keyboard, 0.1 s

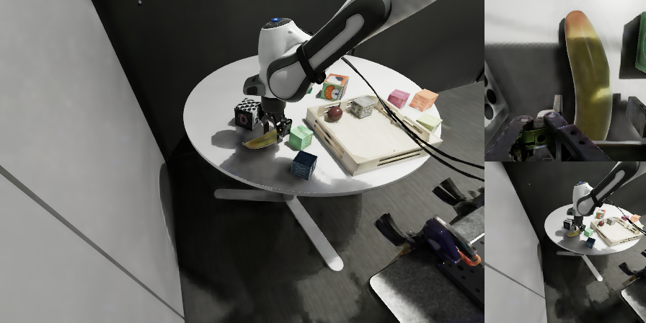R 66 508 609, 0 100 0, 59 0 -81, 66. Camera 534, -5 71 70, 100 7 0

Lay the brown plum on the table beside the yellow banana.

> d1 r17 z21
